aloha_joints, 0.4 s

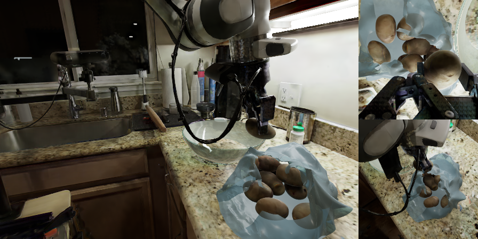R joints -3 8 -2 -121 -3 141 22, 614 -63 191, 19 -7 -98, 42 91 2, 51. Camera 226 -359 361, 45 84 -31, 88 -48 -3
[-0.050, 0.132, -0.043, -2.107, -0.051, 2.461, 0.378, 0.58]

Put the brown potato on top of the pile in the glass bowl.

[0.102, 0.227, 0.014, -1.975, -0.175, 2.392, 0.694, 0.13]
